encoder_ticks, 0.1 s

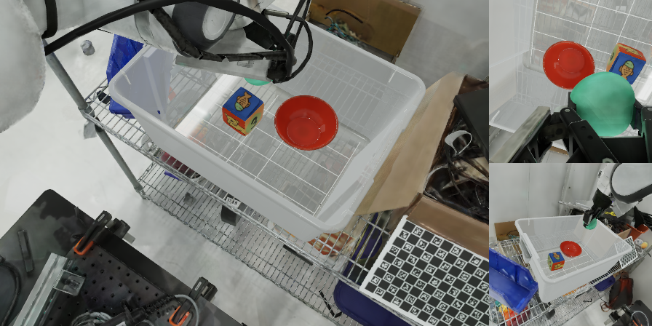R joints -3 18 4 -102 -12 133 -9, 699 -24 349, 24 -14 -96, -26 94 -20, 52. Camera 327 -255 903, 34 24 -91, 58 -81 0
2011,2252,2090,890,1906,3562,1944,52

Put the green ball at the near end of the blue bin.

2072,2213,2090,889,1913,3487,2194,12
